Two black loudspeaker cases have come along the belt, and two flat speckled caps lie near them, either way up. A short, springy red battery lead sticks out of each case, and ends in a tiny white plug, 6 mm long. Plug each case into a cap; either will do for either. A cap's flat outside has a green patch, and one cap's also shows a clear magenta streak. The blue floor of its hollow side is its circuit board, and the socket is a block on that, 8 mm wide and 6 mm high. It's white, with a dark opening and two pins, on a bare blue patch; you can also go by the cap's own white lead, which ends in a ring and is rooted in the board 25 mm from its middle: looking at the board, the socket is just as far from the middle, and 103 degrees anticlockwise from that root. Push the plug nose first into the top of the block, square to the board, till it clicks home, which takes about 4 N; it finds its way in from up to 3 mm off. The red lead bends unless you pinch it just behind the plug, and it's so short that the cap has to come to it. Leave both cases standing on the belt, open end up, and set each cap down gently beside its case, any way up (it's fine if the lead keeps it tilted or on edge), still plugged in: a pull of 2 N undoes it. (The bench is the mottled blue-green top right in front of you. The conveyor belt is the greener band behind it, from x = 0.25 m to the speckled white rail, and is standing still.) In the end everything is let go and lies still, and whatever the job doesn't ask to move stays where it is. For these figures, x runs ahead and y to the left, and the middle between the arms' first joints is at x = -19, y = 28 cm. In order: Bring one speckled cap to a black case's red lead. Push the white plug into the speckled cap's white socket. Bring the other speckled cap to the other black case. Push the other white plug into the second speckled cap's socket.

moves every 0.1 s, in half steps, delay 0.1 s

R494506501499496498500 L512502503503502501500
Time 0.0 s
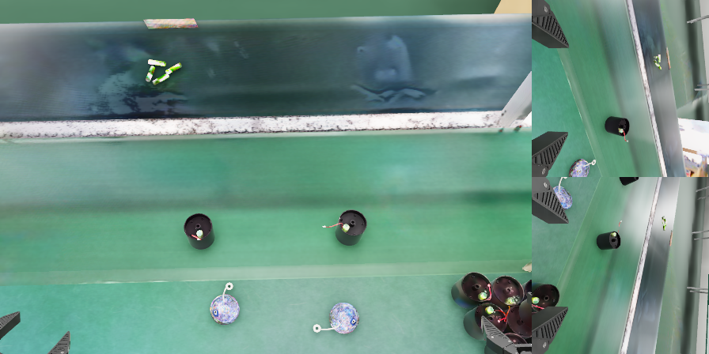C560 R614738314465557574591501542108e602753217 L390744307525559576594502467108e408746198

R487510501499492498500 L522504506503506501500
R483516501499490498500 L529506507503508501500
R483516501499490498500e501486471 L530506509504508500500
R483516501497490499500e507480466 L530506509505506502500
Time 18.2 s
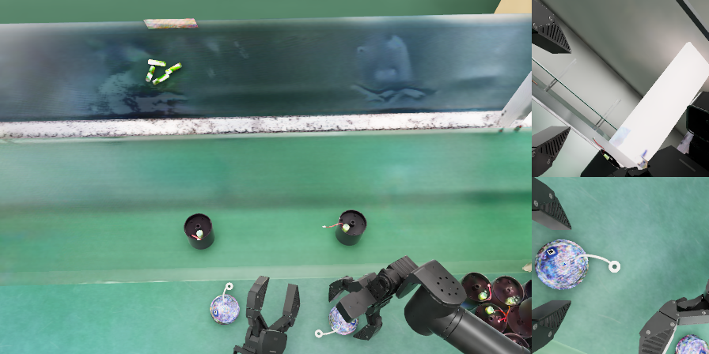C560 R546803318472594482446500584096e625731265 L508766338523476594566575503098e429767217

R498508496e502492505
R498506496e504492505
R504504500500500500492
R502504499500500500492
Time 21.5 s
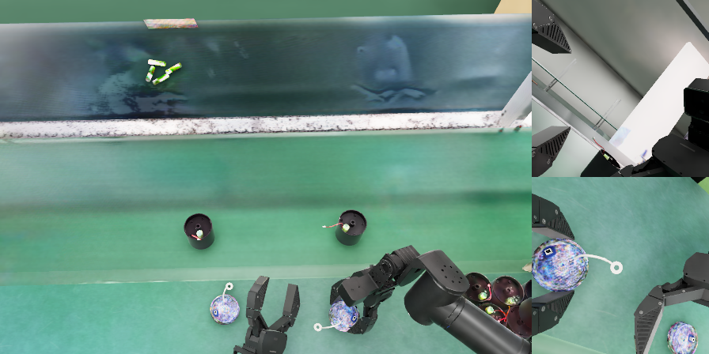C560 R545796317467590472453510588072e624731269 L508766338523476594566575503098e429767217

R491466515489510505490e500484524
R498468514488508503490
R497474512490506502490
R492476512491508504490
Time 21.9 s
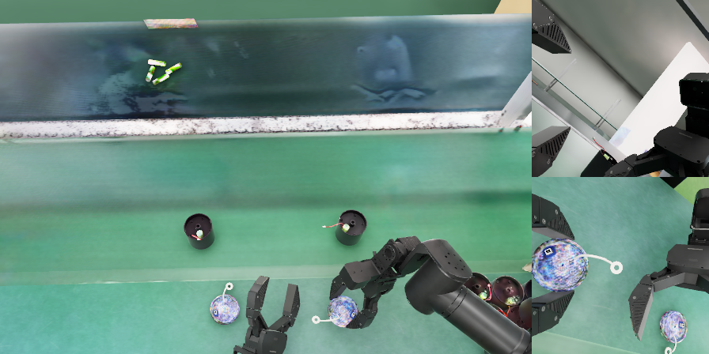C560 R543790319462586465458518589072e623729273 L508766338523476594566575503098e429767217

R489472516489510505490e495488524
R488470516488510503490e495484528
R493470518488508503490
R490474513491506504490
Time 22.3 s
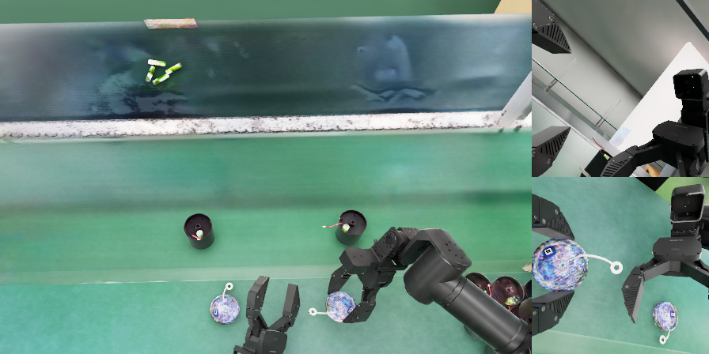C560 R541785321458582461463524590072e622728277 L508766338523476594566575503098e429767217

R487478515490508502490
R483476516488508503490e492486526
R481474517487510506490e492482527
R487476519488510503490
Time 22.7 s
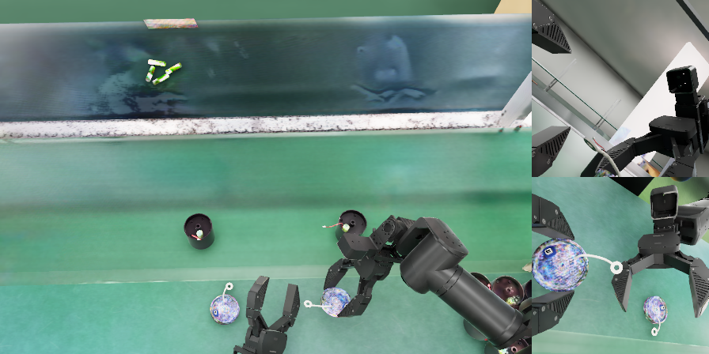C560 R538781322453577456467531589072e620728281 L508766338523476594566575503098e429767217

R488480516493508503490
R482482514491506504490
R481482517486508504490e488488527
R478480519486510504490e487484530
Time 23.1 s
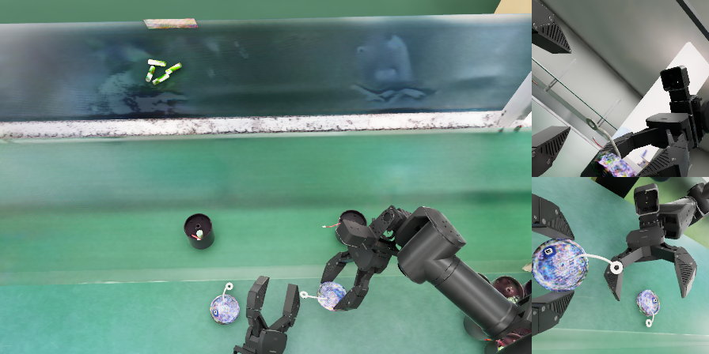C560 R535778325449572452472538588072e617727285 L508766338523476594566575503098e429767217

R481482521488510503490
R481484517491506504490
R482486514491506504490
R479484516489508505490e488488523
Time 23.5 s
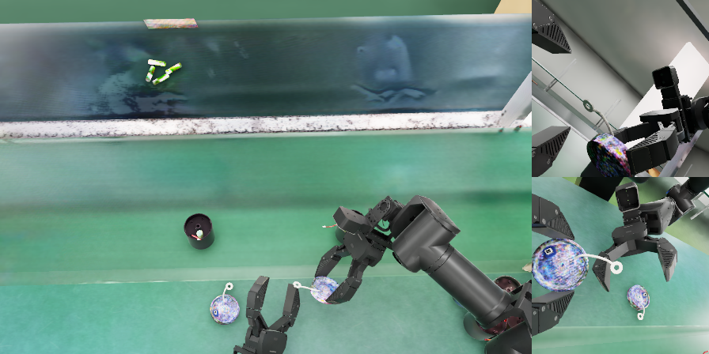C560 R530775328444566449477546586072e614726290 L508766338523476594566575503098e429767217

R477482517486510504490e487484525
R480484520486510504490
R480486515491506504490
R480486515490506502490
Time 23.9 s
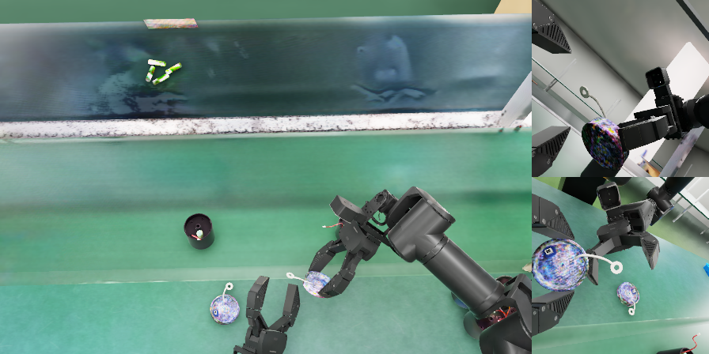C560 R527773331439560448480553583072e611725293 L508766338523476594566575503098e429767217

R477482517486508504490
R475484518487510506490
R475484518487510506490e487486519
R480484515491508504490e490482517
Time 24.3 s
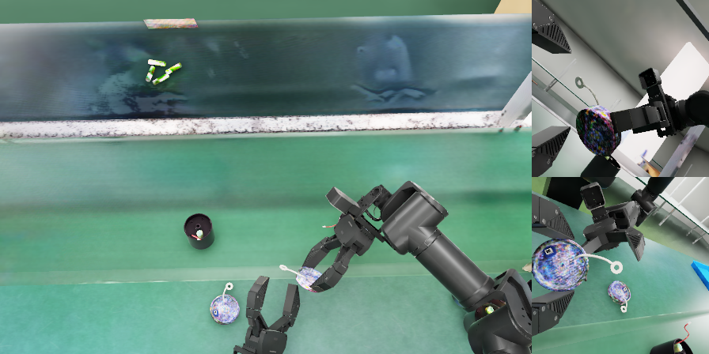C560 R521771334433551446484561577072e607726297 L508766338523476594566575503098e429767217

R486486517492506501490
R482486514488506503490
R480486513489506505490
R481486513491506504490
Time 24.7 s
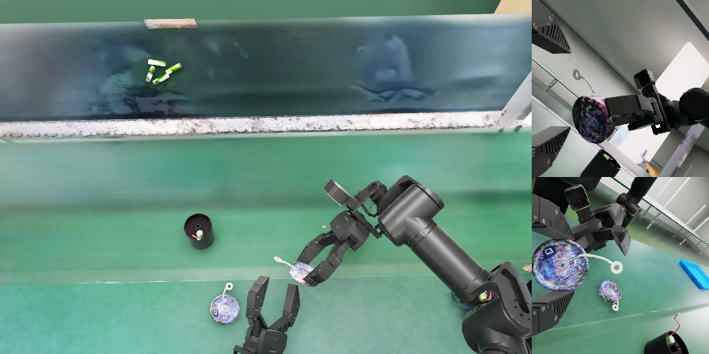C560 R518769336431547445486566574072e604724299 L508766338523476594566575503098e429767217

R483484512493506503490
R486484513493506503490
R490488511495506502490e498486510
R489488509495504504490e498486510
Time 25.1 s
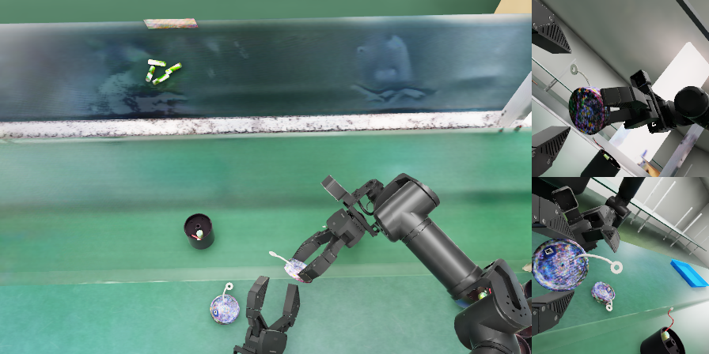C560 R515768337428542445488570570072e601725301 L508766338523476594566575503098e429767217

R496490511496504502490
R493490510495504502490
R491490508
R490488507496502502490
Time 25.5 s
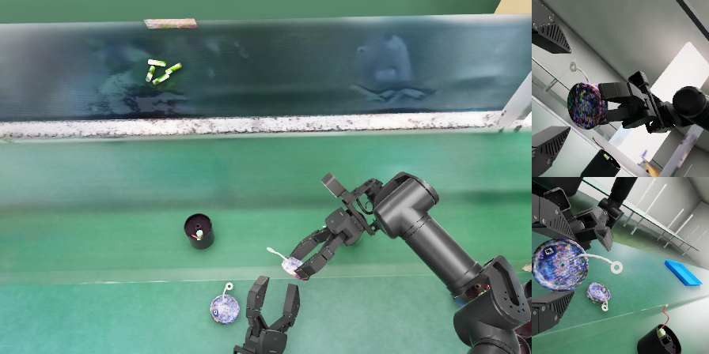C560 R513767339426540446489573568072e601724302 L508766338523476594566575503098e429767217

R492488506496504502490
R492488508497504503490
R494490507
R495492504496502502490
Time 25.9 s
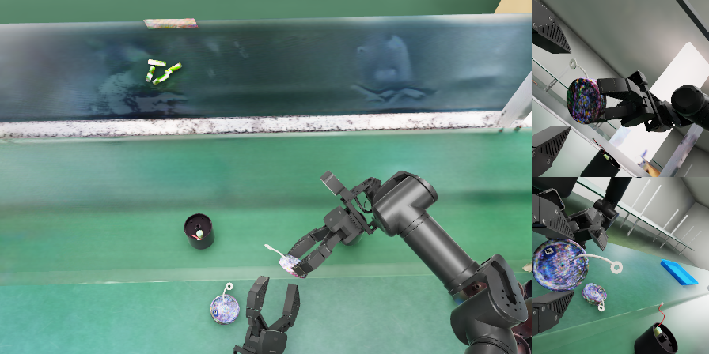C560 R512766340424538447490574566072e599723303 L508766338523476594566575503098e429767217

R495492504e499488507
R493490505496502502490e501486506
R499492507
R499494507
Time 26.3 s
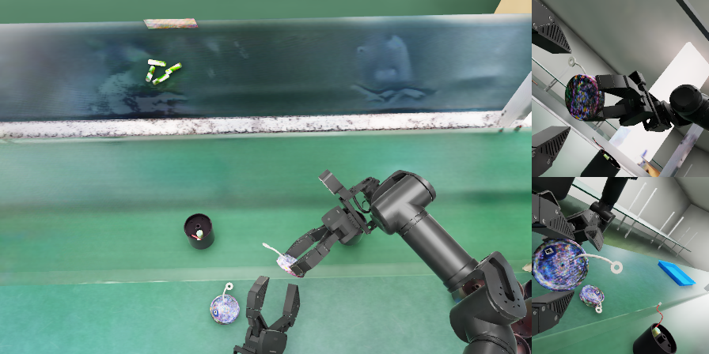C560 R511765340424536447491576564072e599722304 L508766338523476594566575503098e429767217

R495492504499502503490
R495492504
R495494504496502502490
R495492504
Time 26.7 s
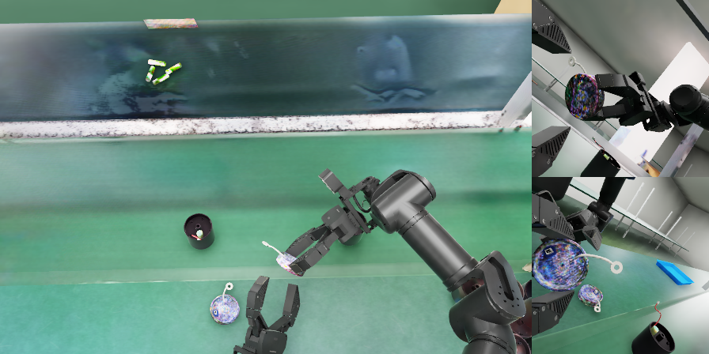C560 R510765341423535447491577564072e598722304 L508766338523476594566575503098e429767217

R495490504
R496490506499502503490
R495490504
R497492503
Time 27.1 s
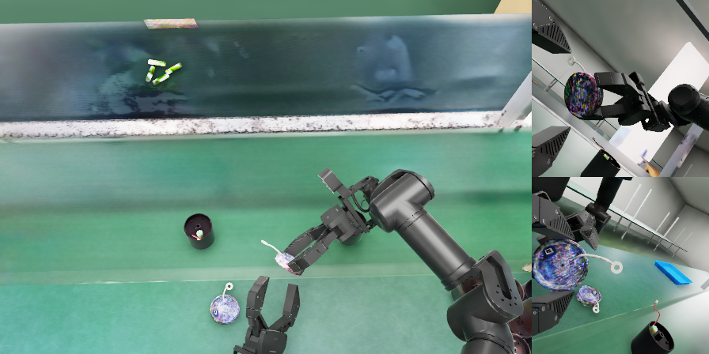C560 R510764341422534447491577563072e597722305 L508766338523476594566575503098e429767217

R498494501
R499494503
R499494503
R498496501
R500496500
hold
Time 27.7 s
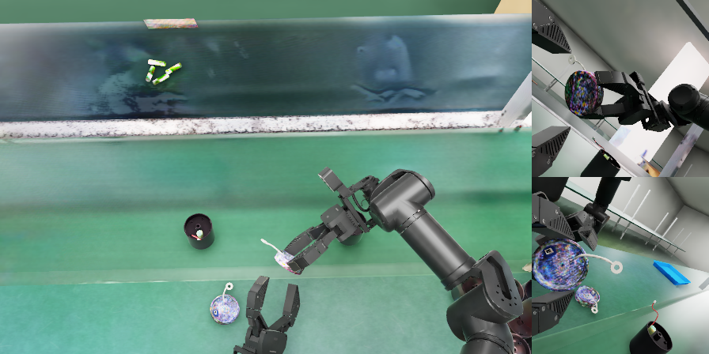C560 R509764341422533447491577563072e597722305 L508766338523476594566575503098e429767218

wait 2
L503498507
L507496512
L509494516
L508496514
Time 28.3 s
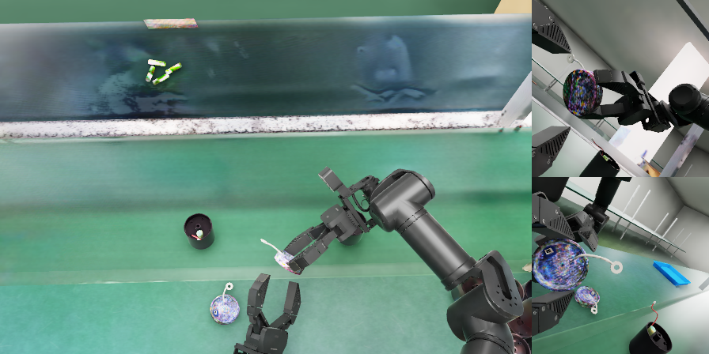C560 R509764341422533447491577563072e597722305 L508766339523476594566575503098e430768218

L506498513
L506500508e494504516
L505498507498500501494e491502519
L505494507501500502494
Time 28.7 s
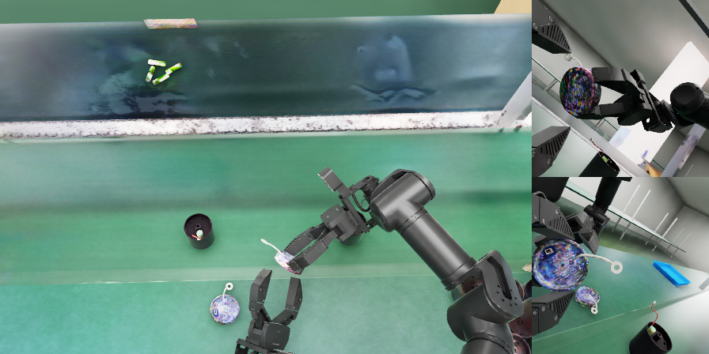C560 R509764341422533447491577563072e598722305 L509766342523476594566575503097e430768221

L506494508500502500495
L506498508
L505498507
L502498505
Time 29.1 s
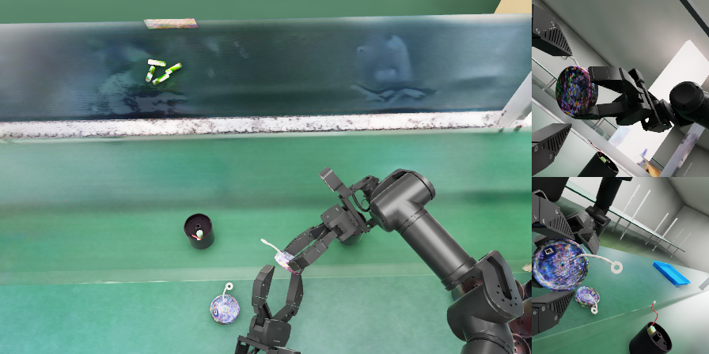C560 R509764341422533447491577563072e598722305 L510765343524476594566575503092e430769223

L502500505
L502500505
L503500507e494502516
L502498505e493502518
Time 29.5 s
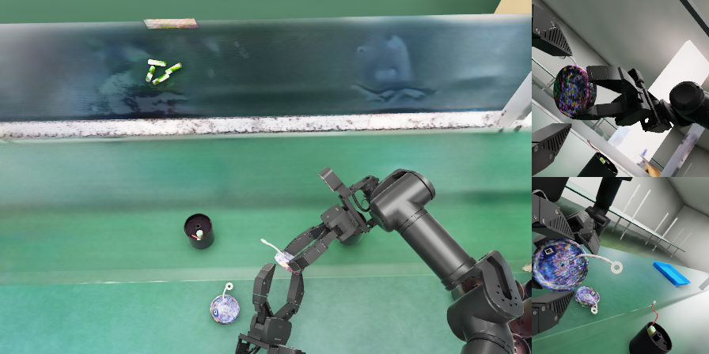C560 R509764341422533447491577563072e598722305 L511765344523476594566575503092e430769224

L504496505
L506496504
L504498505500500500494
L503498503500500500494
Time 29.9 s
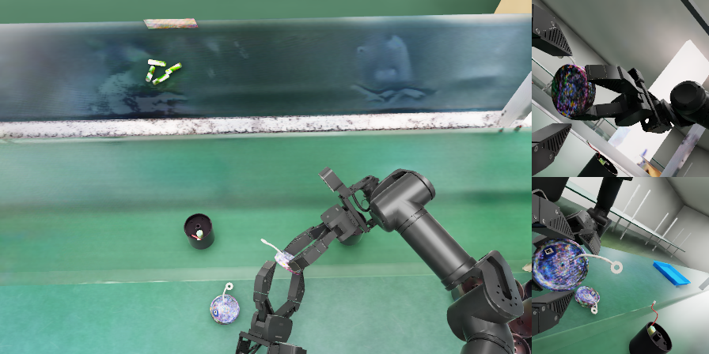C560 R509764341422533447491577563072e598722305 L511764345524476594566575503091e430769226

L503498503500500500495
L506498504
L505498502e495502513
L503500501500500500473e492500512
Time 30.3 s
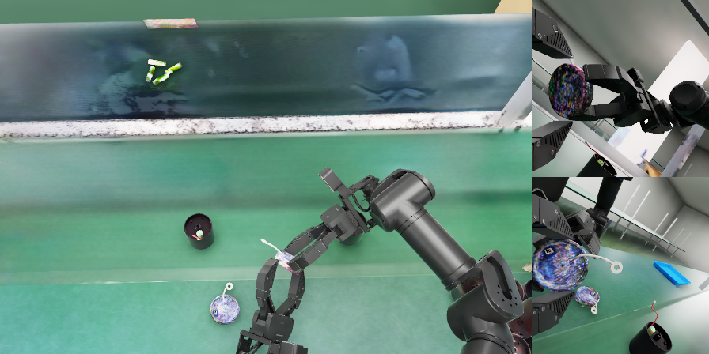C560 R509764341422533447491577563072e598722305 L512764346523476594566575503086e430770227

L502498499501500502473
L502498499500500500479
L500500500500500500486
L500500500500500500486
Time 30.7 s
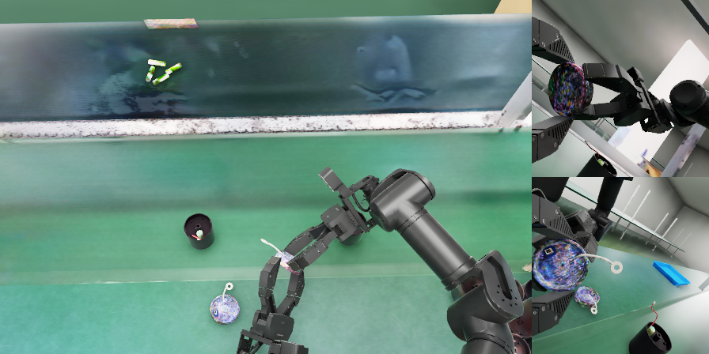C560 R509763341422533447490577563072e598722305 L512764346523476594565576503074e429770228

L500500500500500500486
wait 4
R500500500498500501519
R500500500498500501519
R498502501500500500515
R497500499500500500506
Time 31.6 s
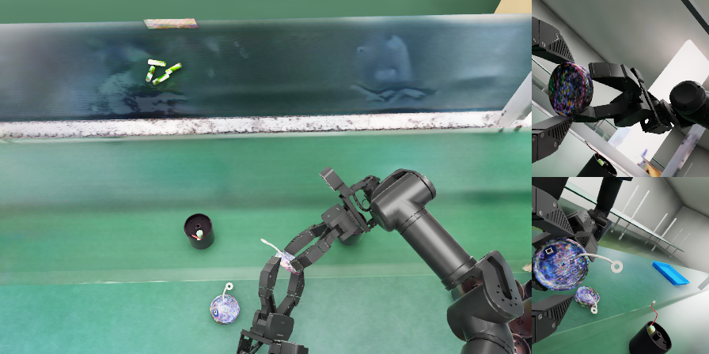C560 R509764342422533447491578562086e597722305 L512764346523476594565576503074e429770228

hold
hold
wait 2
R508494508
R517490514
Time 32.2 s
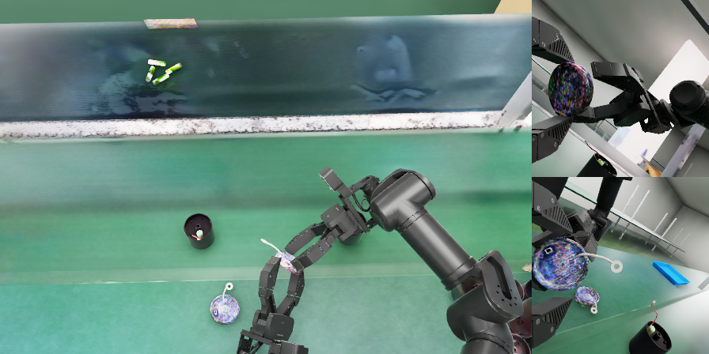C560 R510763342422532447490578562090e597722305 L512764346523476594565576503074e429770228

R513494514
R513494514
R518492516
R520488522
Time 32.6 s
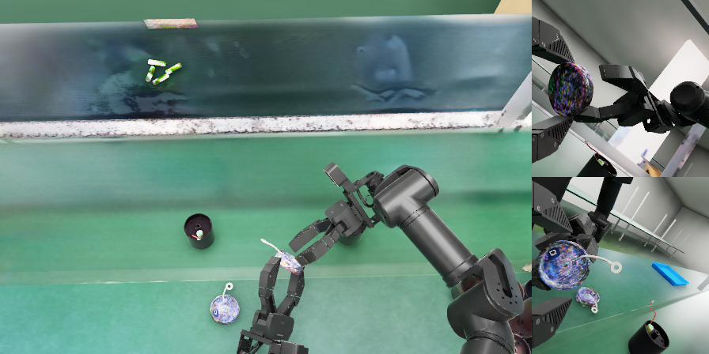C560 R512762344422532447490578562090e597721306 L512764346523476594565576503074e429770228

R516492517
R516502517507498497484
R519510518515496495484e506480504 Le491500510
R520510520518496496488e510478502 Le491500510
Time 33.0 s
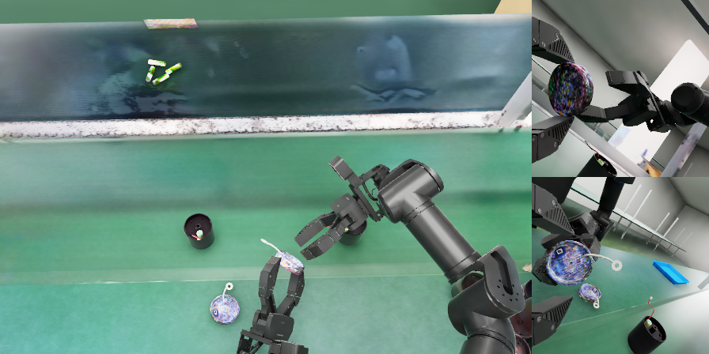C560 R516761348423536447490574566079e597718307 L512764346523477594565576503074e429770229

R525510522517496495495 L502496499
R517508514509498496500
R516506512510498498483
R521510519515498495483
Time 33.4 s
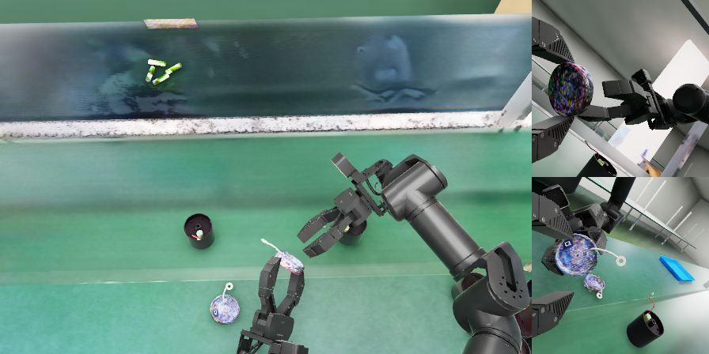C560 R519763350425542449490569572073e598716307 L512764346523476594565576503074e429770229

R525510522517496495488
R522510521518496496495
R516506512510498498500
R517508514510498498483 L503504507495504502490
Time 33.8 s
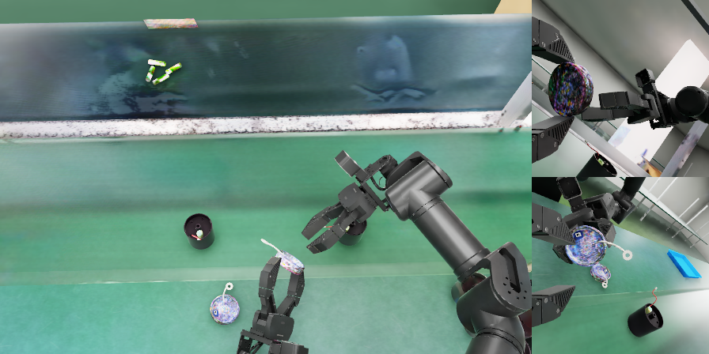C560 R523765354427549452489561579058e600715306 L512764346523476594565576503074e428770230

R519510518515496495484e509482500 L506508515489510505490
R524510520515498495488e513480499 L506508519489512505490e477496523
R528510523517498495495 L503506521490510507490
R520508515512498497500 L503502512495506504490
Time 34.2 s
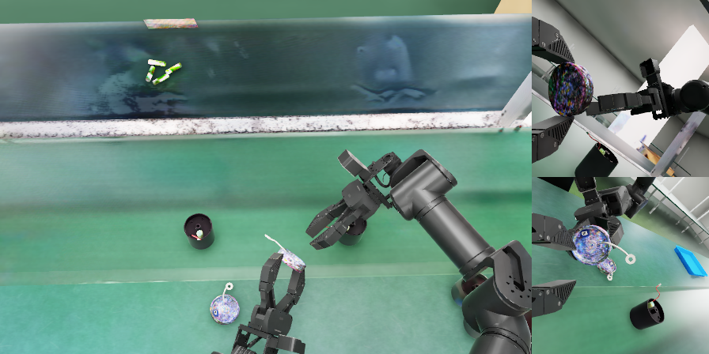C560 R526767358430556456488552585043e601713306 L514766349532486594562578491074e425769233

R516506512510498498483 L503502512495506502490
R521510517514496496484 L505510515489510505490
R525512522517496495488 L501506522489510505490
R525510522518496496495 L503506521491510504490
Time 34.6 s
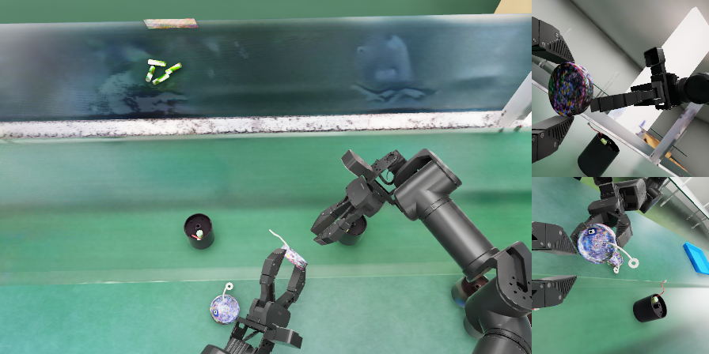C560 R529768360432561459487545588029e602712306 L515768351537492592560578482074e423769235

R517504514510498498500 L499502513495506504490
R517508514510500498493 L501502513493506505490
R521510517515498495494 L505508515489510505490
R524512520515496495500e512488497 L503506521491510504490
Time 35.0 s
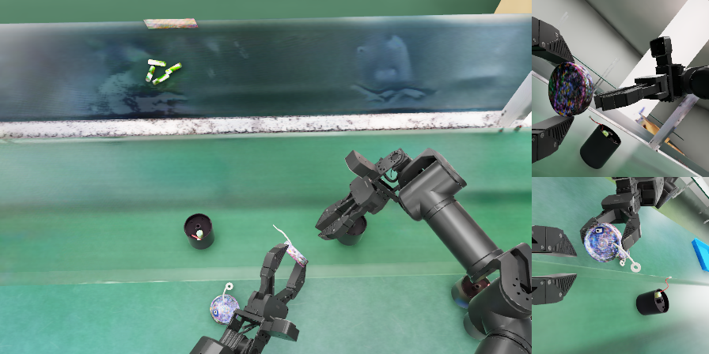C560 R532770363434566464485536592023e603712305 L516770353544500590556579473074e421768239

R521512519515496495500 L503504521492510506490
R519508513511498495500 L500504515493508505490
R518506512510498498500 L498502514495506502490
R517506514512498497500 L502504514493508503490
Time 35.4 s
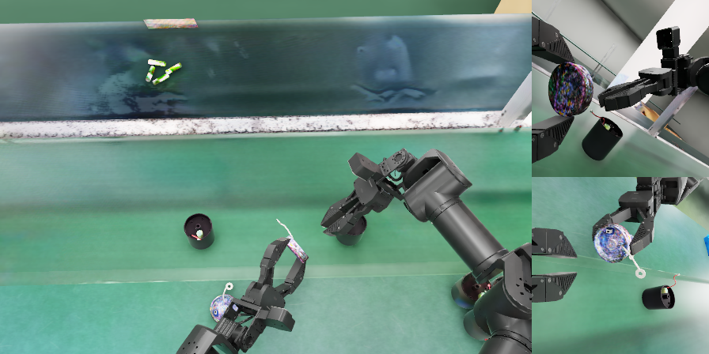C560 R536772366437570468483528595021e605711304 L517771356550507587551578465074e419767243

R520510515512498497500 L502504514493508503490
R516510512510498498500 L500504515493506503490
R516510511510498498500 L501506513493506505490
R516508511510498498500 L499504513495504504490
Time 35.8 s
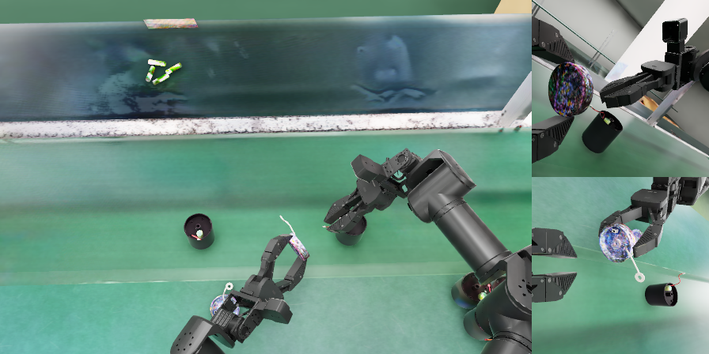C560 R538773369438574473482520596021e606711304 L519773358554513583547577457074e418767247

R514506507505500498500 L499504512496502502490
R511506506505500498500 L498506510496504502490
R512508508505498498500 L500504509495504502490
R511508506505498498500 L499502512497504503490
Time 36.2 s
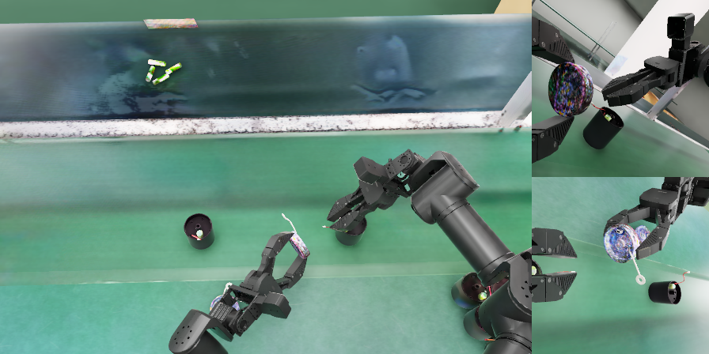C560 R540774371439576476481515597021e607711303 L519774360557517581544576453074e418766250

R510508507505500498500 L501500508496504502490
R509506505 L499504507
R511506504504500498500 L497504508498502501490
R511506504505498498500 L499504507496502502490
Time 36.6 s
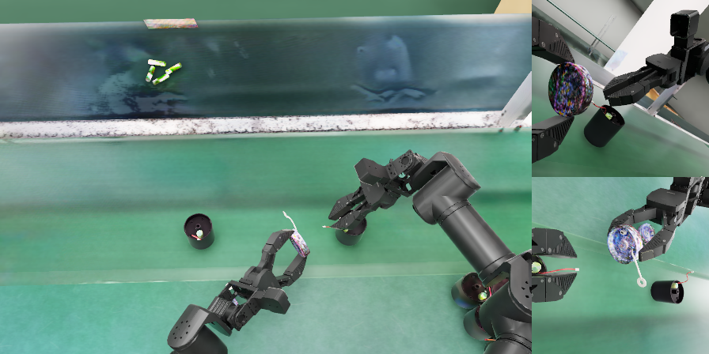C560 R541775372440577478480512597021e607711303 L520775361559519578542575449074e418766252

R509504505 L499502507
R506504504504500498500 L501500506498502501490
R506504504 L500502504
R508504503503500501500 L498500505499502503490
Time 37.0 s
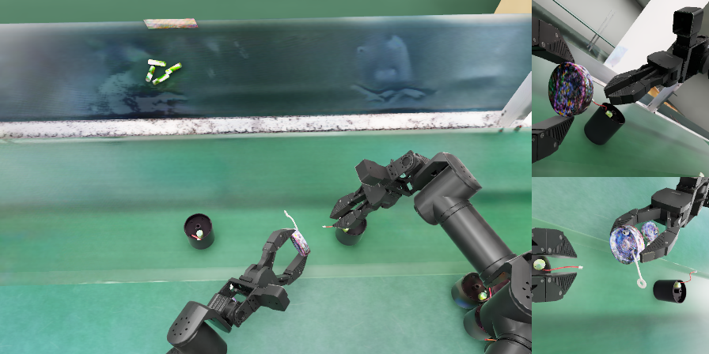C560 R542775373441578480479510597021e607711303 L520775361560521577541575448074e418766253

R510506502504500498500 L498502505
R511506504 L499502507498502501490
R506502504502500499500 L500504504
R506502504504500500500 L498500505498502501490
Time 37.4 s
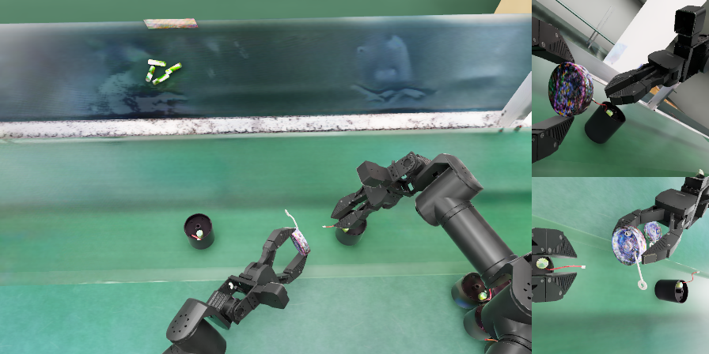C560 R543776373441579481479508597021e608711302 L520775362561523576540575446074e418765254

R506504504 L500502504
R508504503502498499500 L499502507496502502490
R509502505504498498500 L498502505
R503502503 L497498508
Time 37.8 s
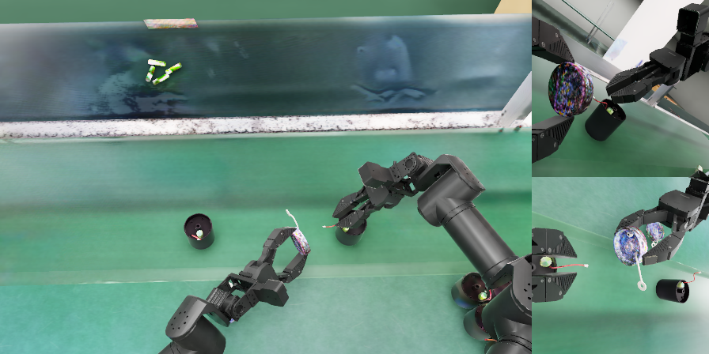C560 R544776374442579482478506597021e608711302 L520776363562525575538574444074e418765255

L500500504
R503502503
R503502503
hold
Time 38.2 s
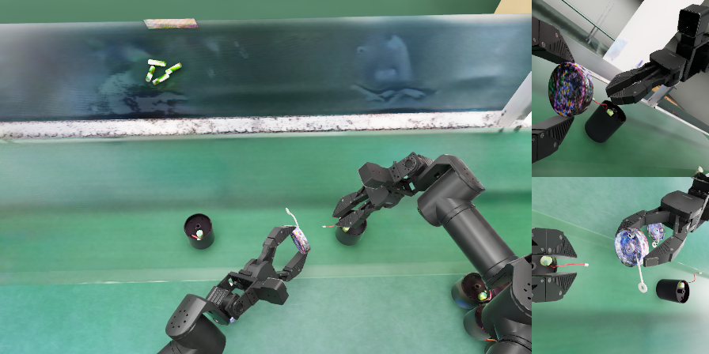C560 R544776374442579482478505597021e608711302 L520776363562525575538574444074e418765256

hold
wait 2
R497506497
R492510497
R491514495
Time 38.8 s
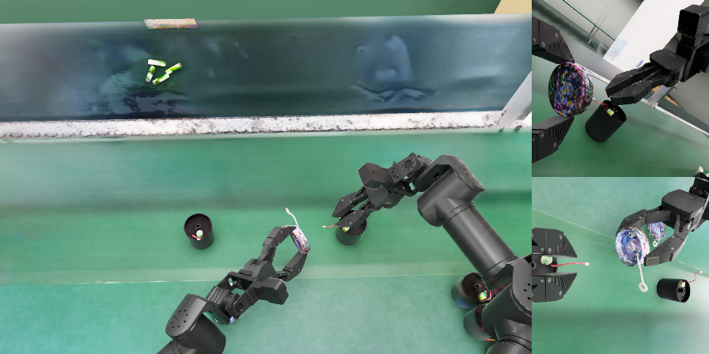C560 R544777374442580483478505597021e608711302 L520776363562525575538574444074e418765256

R491512495
R491512495
R492510497
R492508497
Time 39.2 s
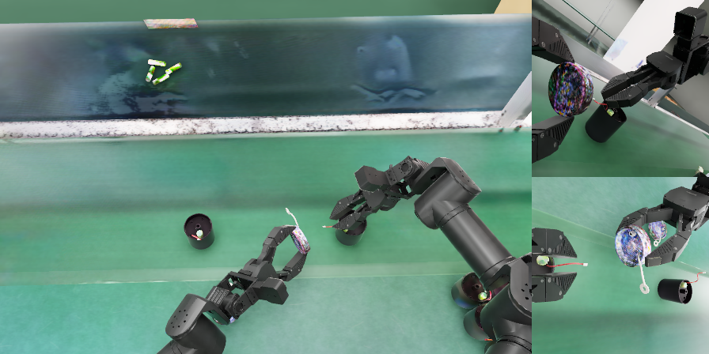C560 R542780374442580483478505597021e608712302 L520776363562525575538574444074e418765256

R492508497
R494508496
R494508496
R495506498
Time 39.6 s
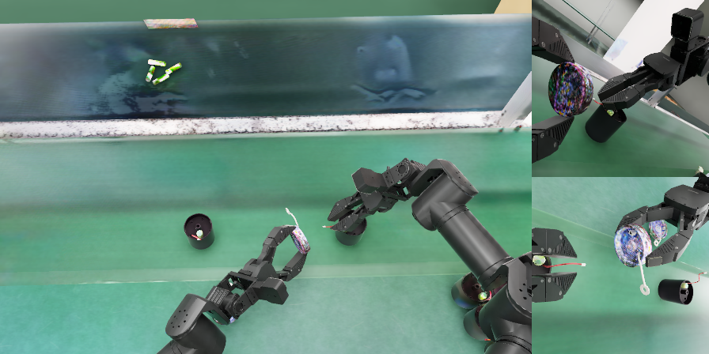C560 R541781373442580483478505597021e607713302 L520776363562525575538574444074e418765256

R495504498
R495504498
R495506498
R495506498
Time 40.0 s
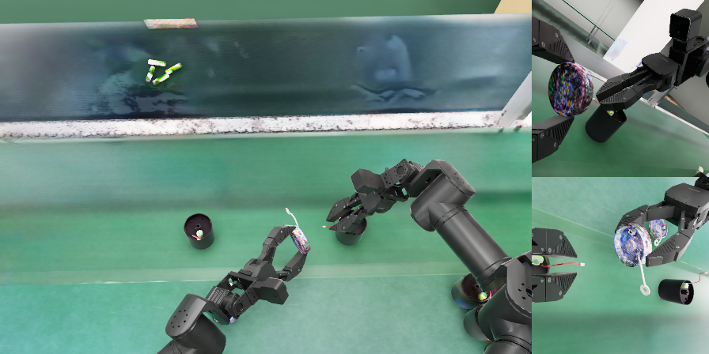C560 R541782373442580483478505597021e607713302 L520776363562525575538574444074e418765256

R497504497
R497504497
R497504497
R497506497
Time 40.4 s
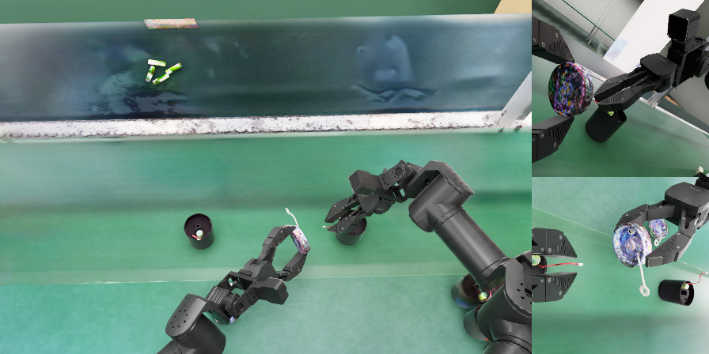C560 R540783373442580483478505597021e607714302 L520776363562525575538574444074e418765256

R497506499
R497504497
R497504499
R497504499
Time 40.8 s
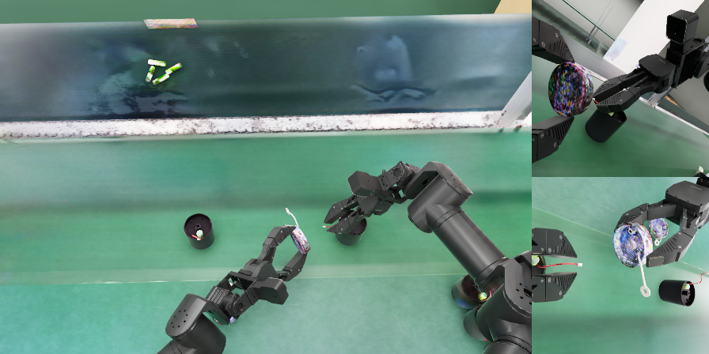C560 R539783373442580483478505597021e607714302 L520776363562525575538574444074e418765256

R497502499
hold
hold
hold
R499500498500500500489 L502506505495506504490
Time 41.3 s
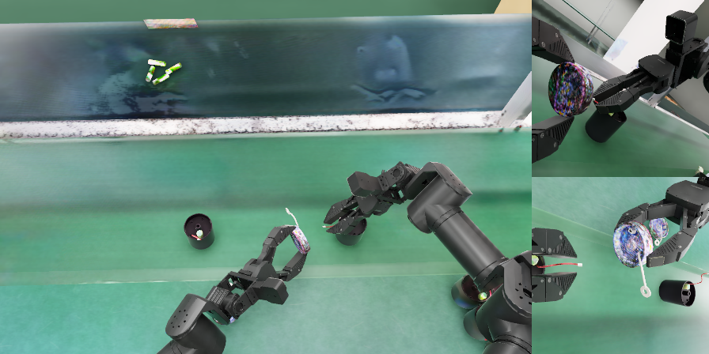C560 R539784373442580483478505597021e607714302 L520776363562525575538574444074e418765256

R499500498500500500489 L506512513490512507490
R500500500500500500482 L507510521487512506490
R503500501500500500487 L505510522487510506490
R503500501500500500495 L507508521490512507490
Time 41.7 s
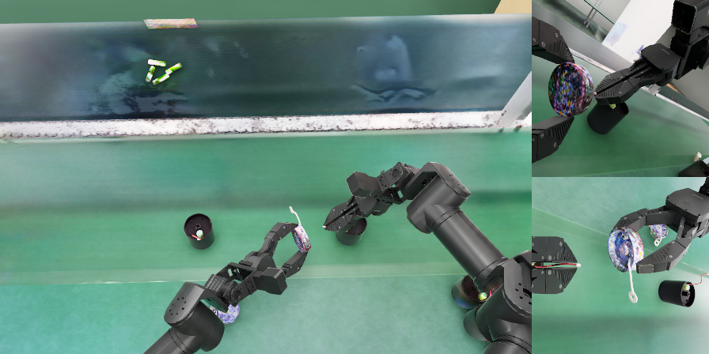C560 R539784373442580483478505597001e607714302 L522779366567535566529569434074e418763263

L506510519490512507490
L506504513493506503490
L508506508495506502490
L510512507491510504490
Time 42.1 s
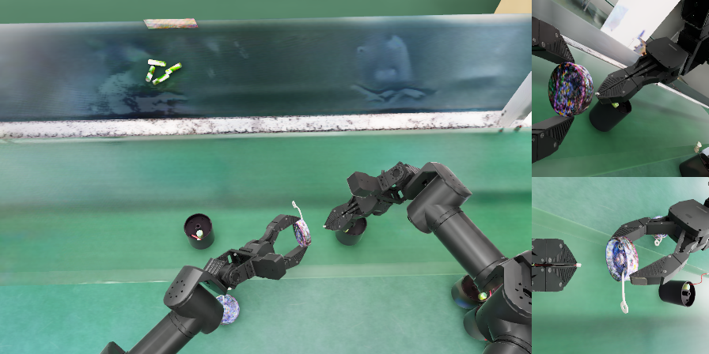C560 R539784373442580483478505597001e607714302 L522780369569540560524566429074e419762268

R500500500 L507510510492508506490
R499502498501498497500 L507504510493506505490
L510508507493508503490
R499500498500496500500 L506508508495508502490
